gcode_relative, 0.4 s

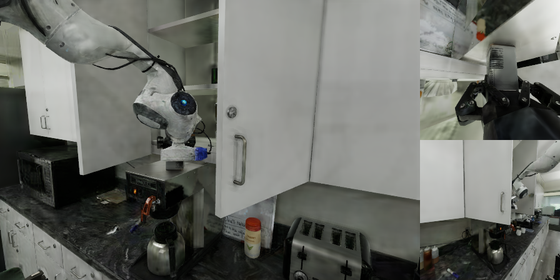R 657 62 531, 50 70 -52, -81 59 2, 75. Camera 111 -585 688, 76 64 -14, 64 -76 1

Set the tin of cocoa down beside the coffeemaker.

G91 G1 X0.1 Y0.5 Z-0.7 A0.2 B-0.3 C-0.2 S35.1
